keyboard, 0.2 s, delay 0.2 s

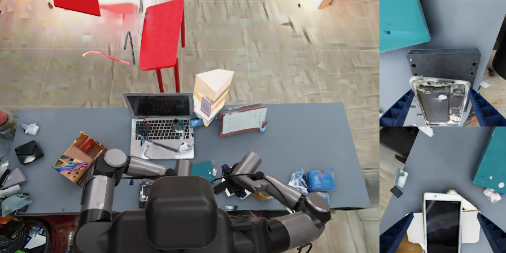R 190 1290 259, -8 100 -2, -52 -2 86, 101. L -103 1298 226, -24 97 -1, 3 0 -100, 78. Camera 1351, 0 92 39, 100 0 0

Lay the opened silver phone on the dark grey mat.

R> d1 f8 l1 L> d2 f6 x41
